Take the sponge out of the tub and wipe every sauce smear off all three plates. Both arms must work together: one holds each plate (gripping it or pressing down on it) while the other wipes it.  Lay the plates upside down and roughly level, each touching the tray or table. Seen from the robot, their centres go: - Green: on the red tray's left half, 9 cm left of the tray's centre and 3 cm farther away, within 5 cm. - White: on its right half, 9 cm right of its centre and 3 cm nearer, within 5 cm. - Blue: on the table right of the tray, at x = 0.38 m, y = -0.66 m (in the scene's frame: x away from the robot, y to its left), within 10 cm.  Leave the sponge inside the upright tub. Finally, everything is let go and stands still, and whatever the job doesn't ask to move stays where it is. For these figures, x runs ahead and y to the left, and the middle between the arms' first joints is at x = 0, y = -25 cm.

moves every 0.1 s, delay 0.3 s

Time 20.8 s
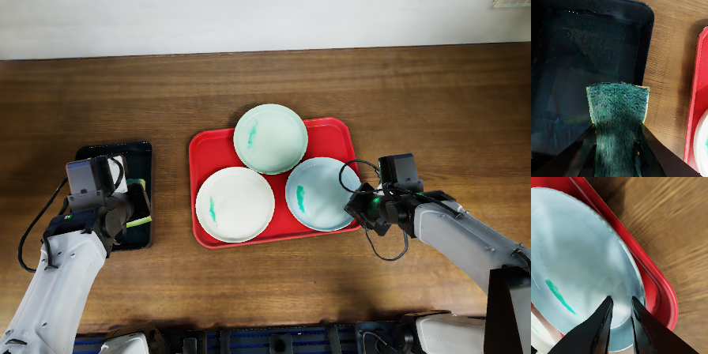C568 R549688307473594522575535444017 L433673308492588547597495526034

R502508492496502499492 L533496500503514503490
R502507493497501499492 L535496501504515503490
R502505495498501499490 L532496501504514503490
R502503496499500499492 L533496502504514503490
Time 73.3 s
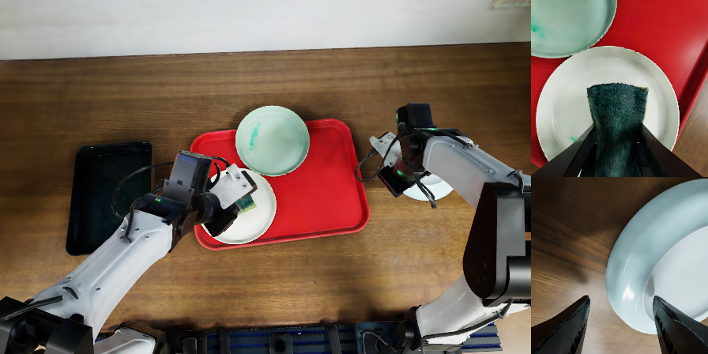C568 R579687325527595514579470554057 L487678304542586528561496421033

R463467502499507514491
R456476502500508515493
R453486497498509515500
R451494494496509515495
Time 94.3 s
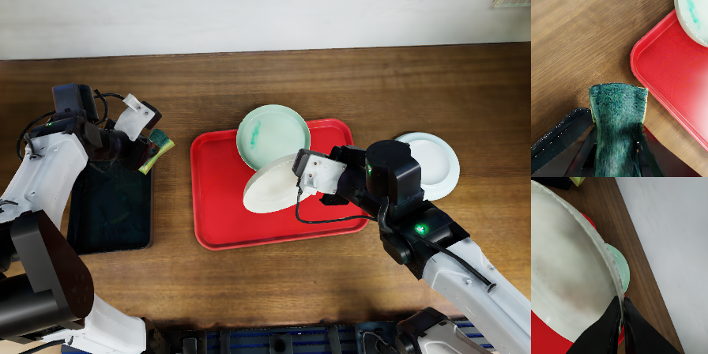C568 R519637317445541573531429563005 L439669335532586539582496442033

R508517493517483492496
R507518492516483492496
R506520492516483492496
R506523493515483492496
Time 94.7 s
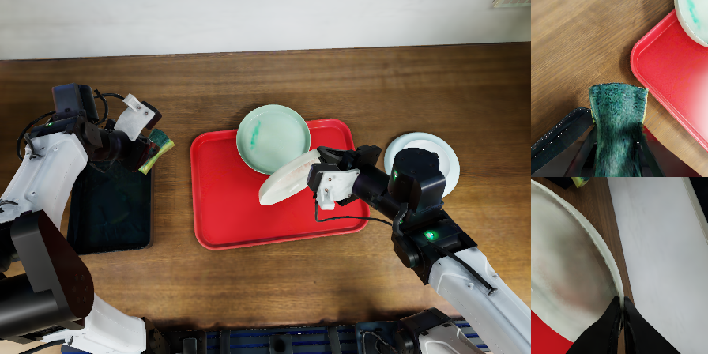C568 R523635317436526573518413546005 L439669335532586539582496442033

R505527493514483492496
R504529492513482493496
R503529491513482493496
R503533491512483494496
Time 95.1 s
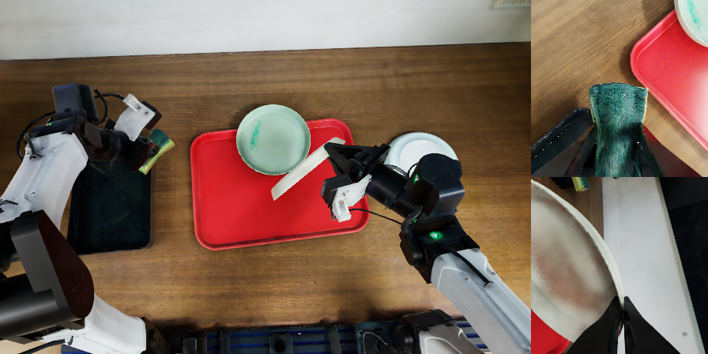C568 R526634317426511567508403524005 L439669335532586539582496442033

R502535490510485495496
R501535490504489496496
R501534491498494497496
R501530493495497498496
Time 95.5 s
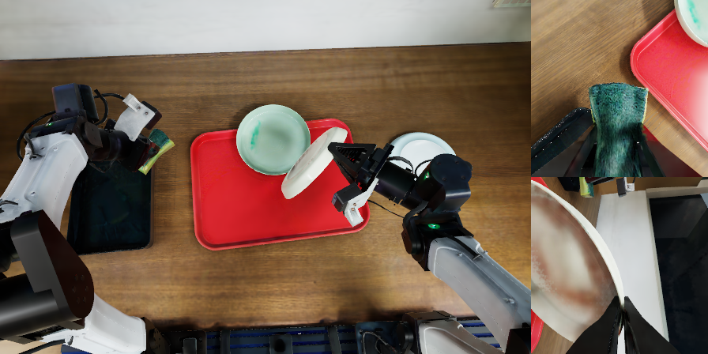C568 R528637317416500555500400501005 L439669335532586539582496442033

R503529495494500499496
R504529496494501499496
R504528497493502500496
R504527498492502500496
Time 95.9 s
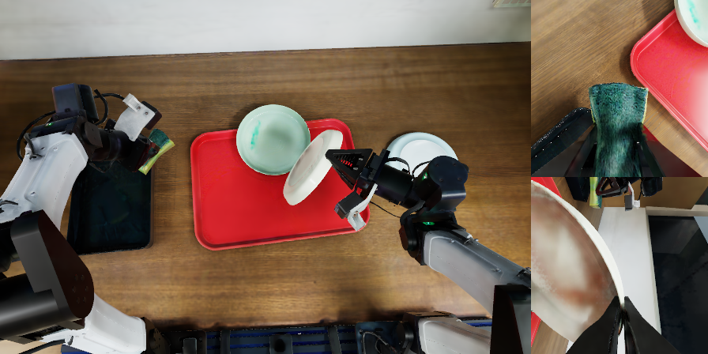C568 R527641316413500549498400497005 L439669335532586539582496442033

R504526498492503500496
R504524498492503500496
R504523497492503500496
R504521498492503500496
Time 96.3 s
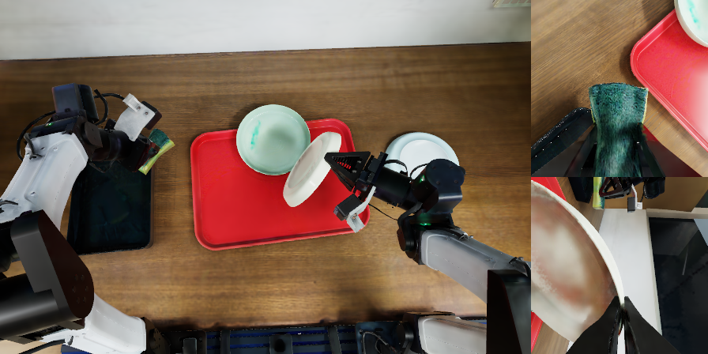C568 R527643315413500548498400496005 L439669335532586539582496442033

R504521498492503500496
R504520498492503500496
R504520498492503500496
R504516499494503500496
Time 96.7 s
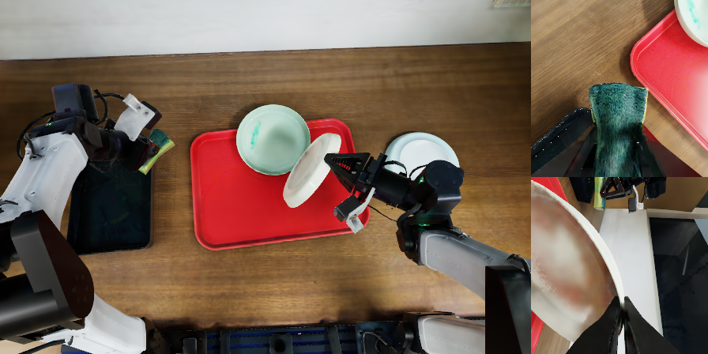C568 R527643315413500548498400497005 L439669335532586539582496442033

R504509501496502500496
R503504502
R501501501
R500501501
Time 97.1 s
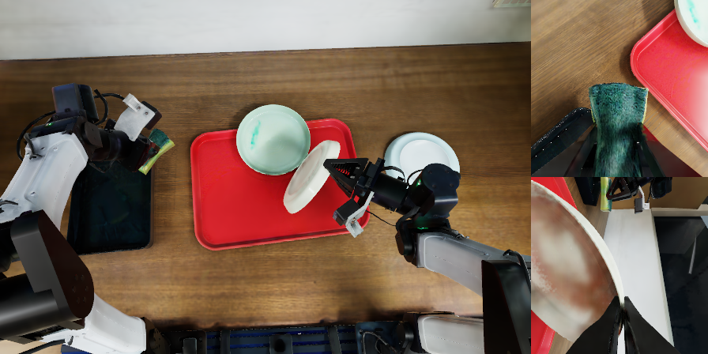C568 R527648314413503549498400502005 L439669335532586539582496442033

hold
hold
hold
hold
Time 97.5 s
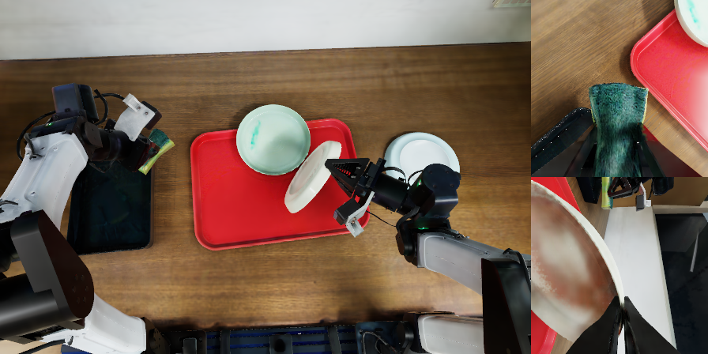C568 R528648315413503550498400503005 L439669335532586539582496442033

hold
R502501498500500500509
R505502497
R513507492500500499514
R519511487
R523515481500498498496
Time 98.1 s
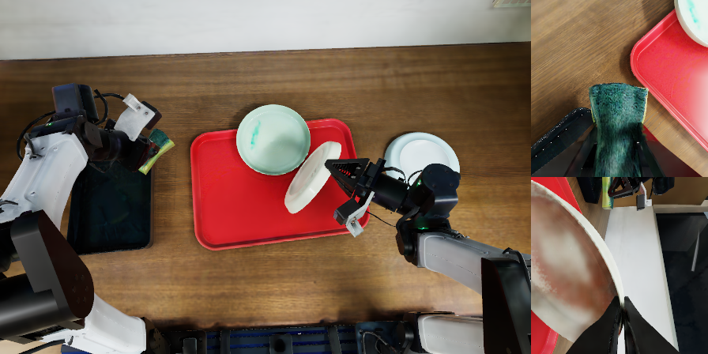C568 R529649315414503551498400504005 L439669335532586539582496442033

R524517476499496498495
R523521476496495500500
R520525476494495502500
R515527480492495505512
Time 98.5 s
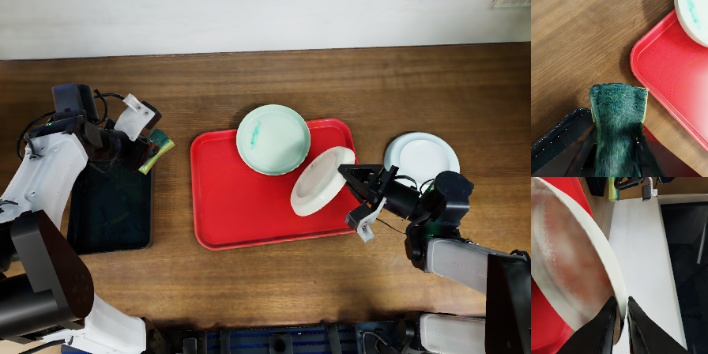C568 R538654312417507555498401510010 L439669335532586539582496442033

R511530481489496507512
R507527485485497509512
R504521489483498509506
R502516495482499507515
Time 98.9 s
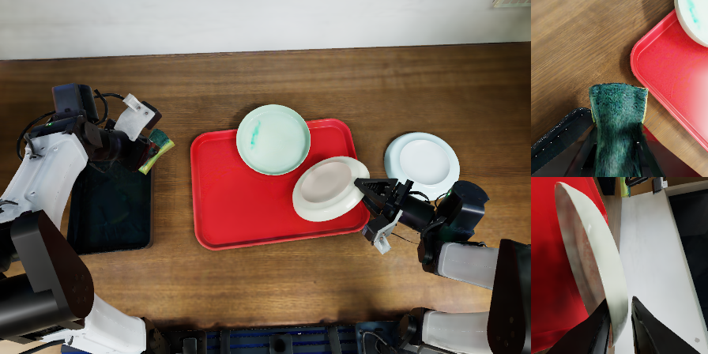C568 R546664308417511555503403523024 L439669335532586539582496442033

R502511503484500505513
R504508511486501501524
R505509514484503498518
R503510515486503492523
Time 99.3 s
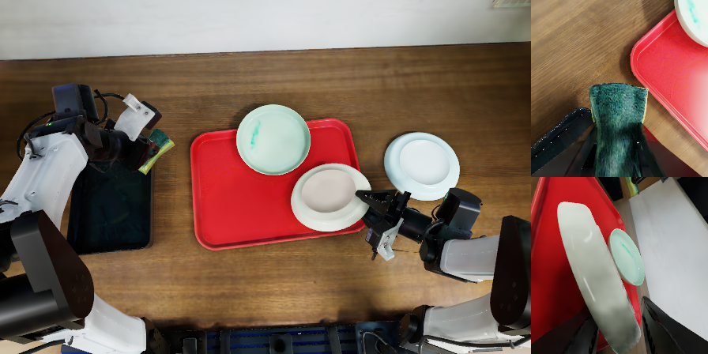C568 R547672304416518552513414550042 L439669335532586539582496442033

R503509517488503487515
R501507516491501482515
R501505517493500478508
R502502515495499476505
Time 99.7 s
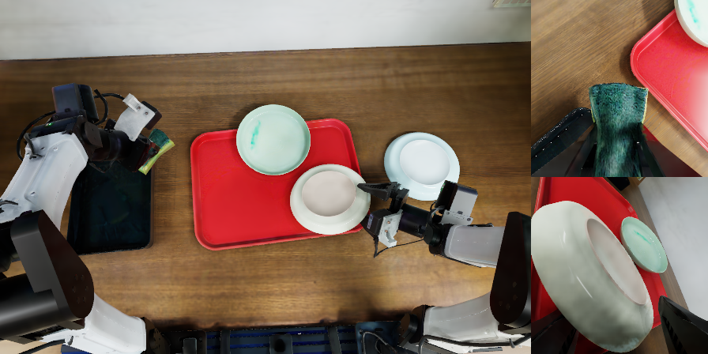C568 R548678307419534549514431571074 L439669335532586539582496442033

R503502513495498475500
R506499511496498474500
R508497510496497474500
R510495509497497474500
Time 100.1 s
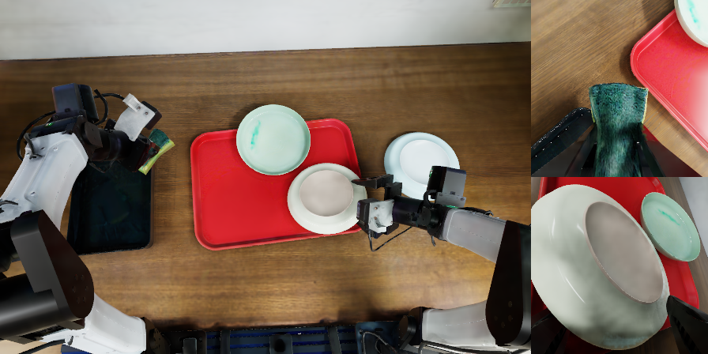C568 R547681308429558540501444583083 L439669335532586539582496442033

R511495508497496474500
R508496509497495474500
R504498511497494474500
R501500512497494476500
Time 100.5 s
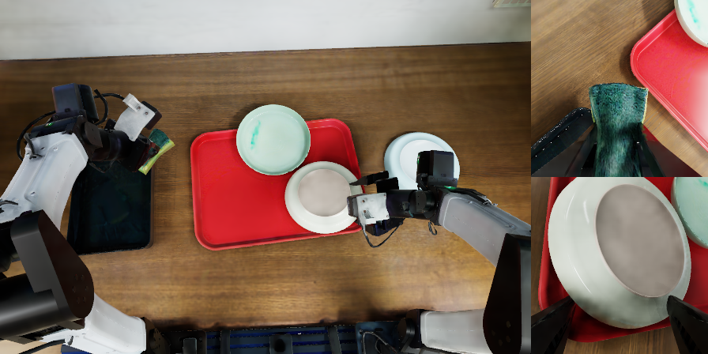C568 R549683307445579529486458589083 L439669335532586539582496442033

R501504510496495477500
R501504508496496482500
R501502508498497487500
R501499508500498492500
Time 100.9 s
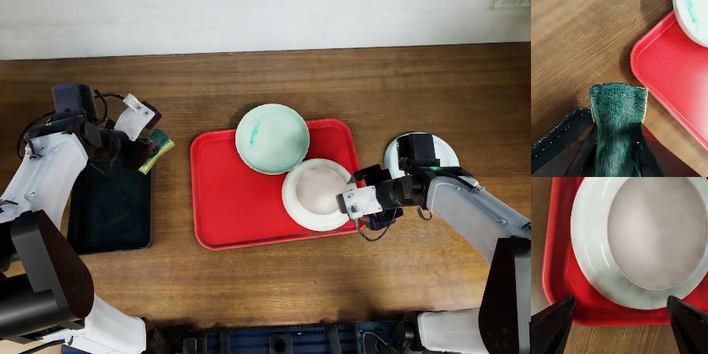C568 R549684308465591519470469590083 L439669335532586539582496442033

R499497507501499496500
R498497506
R497497505
R497497505
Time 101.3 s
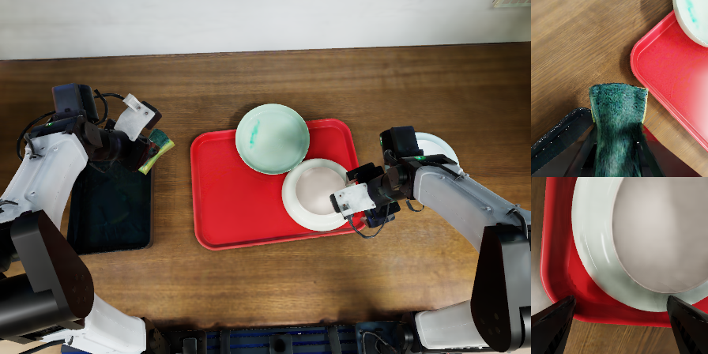C568 R550686309474595516466476591083 L439669335532586539582496442033

R497497504
R497498503
R498499501
R498500500
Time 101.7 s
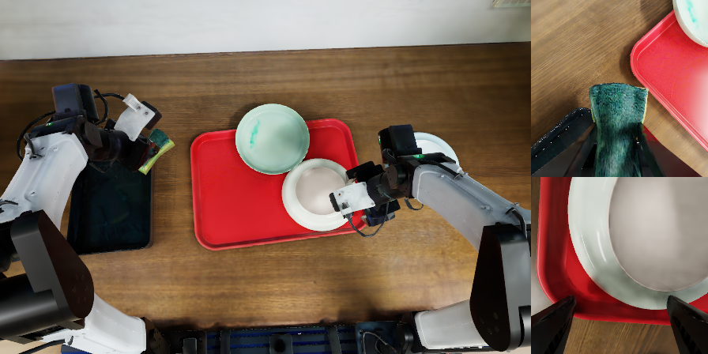C568 R550685310476596517465475590083 L439669335532586539582496442033

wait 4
R499496501500501501500 L502500500
R498493502499503501500 L503500500
R497484505497509502491 L508501501501501500490
R496476507496514503491 L512502502501502500490
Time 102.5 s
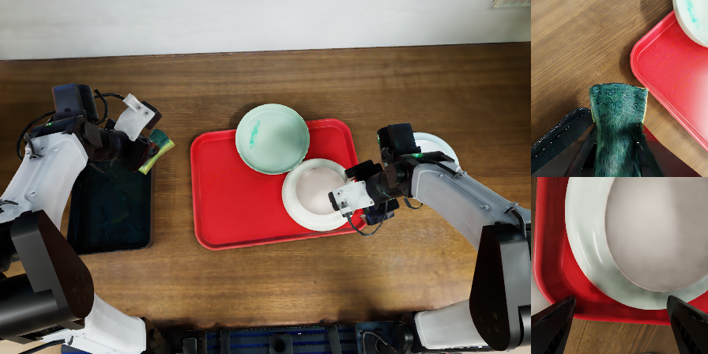C568 R549685310476596517465475590083 L439669335532586539582496442033

R494471511495520504482 L519503503502503500490
R493470513495523505484 L525504502501504500490
R491473516494525506484 L530507500500504500490
R490479517493526506491 L533509499500504500490
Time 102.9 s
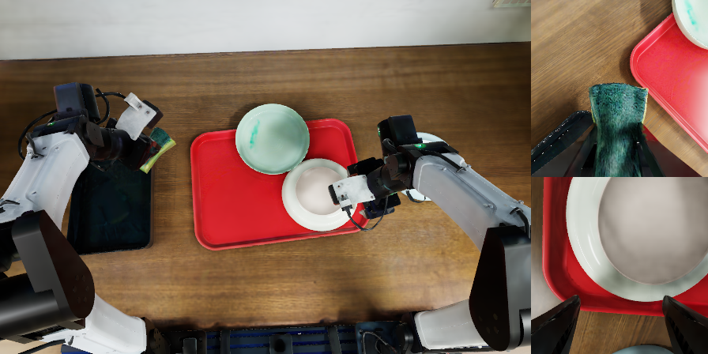C568 R549679311477596513474481594068 L442669337532586540581497441033

R488487518492527506491 L535511499500504501490
R487491518491527506494 L535511498499504501490
R487494519491528506494 L534512498499504501490
R487496521491528506500 L533513498499504501490
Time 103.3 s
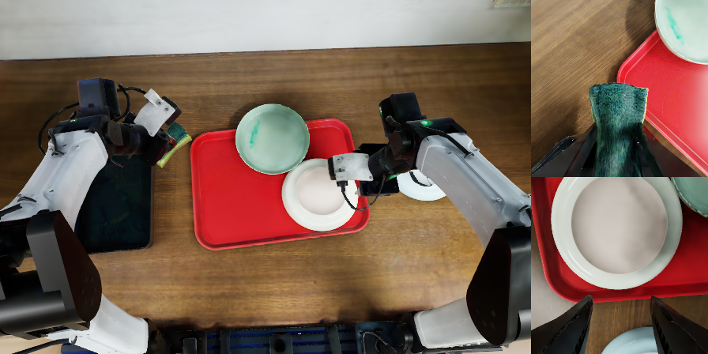C568 R546671318476596513497486599049 L452669340535584541577500436033

R486498521491528506495 L532515498499504501490
R486499521491527506500 L533517498498504502490
R486500521491527506495 L533518498498504502490
R486500521491527506500 L532516499499504502490
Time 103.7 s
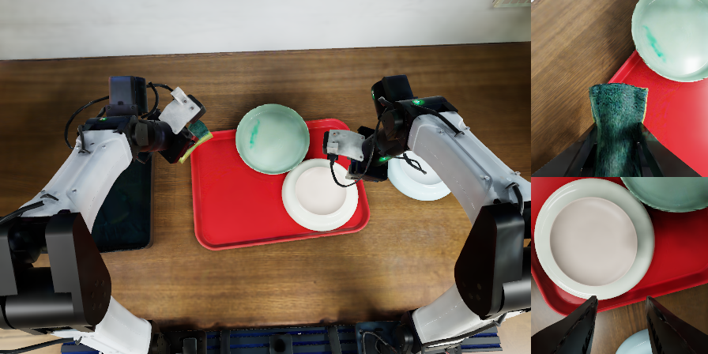C568 R543669325476596511522494597042 L464668342537583542572503431033

R486500521490527506500 L531514500500504502490
R486500521490527506500 L531512502500504502490
R486501522491527506495 L532511503500504502490
R486502521491528506495 L533508506501504502490
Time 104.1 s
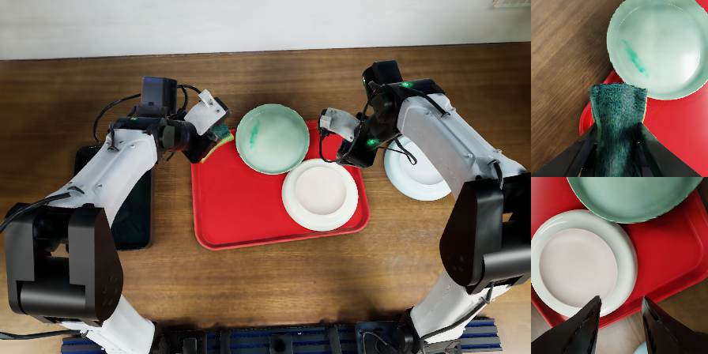C568 R539670333475596509546504589037 L475671342539583540567504426033

R486503520490527507495 L533503510503504501490
R486503519490527507500 L533501511504504501490
R486505519490527506500 L533502510504503501490
R487505517490526506500 L531503509503503502490
